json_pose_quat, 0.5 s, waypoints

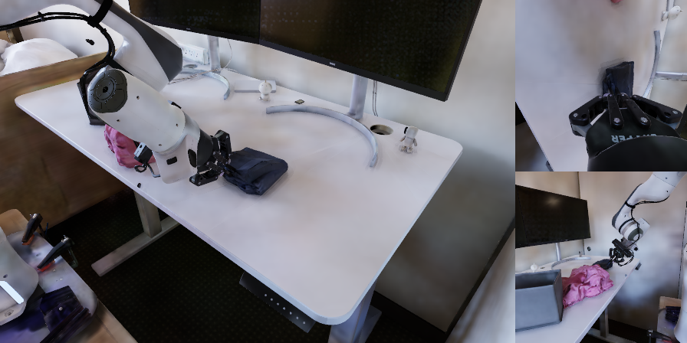R 452 -268 50, 66 -2 -75, 75 -3 66, 9. Camera 5 -729 498, 63 52 -58, 64 -77 0
{"arm": {"position": [0.452, -0.268, 0.050], "rotation": [0.253, 0.674, 0.649, 0.246], "gripper": 0.009}}

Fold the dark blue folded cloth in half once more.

{"arm": {"position": [0.449, -0.263, 0.053], "rotation": [0.253, 0.672, 0.649, 0.251], "gripper": 0.000}}
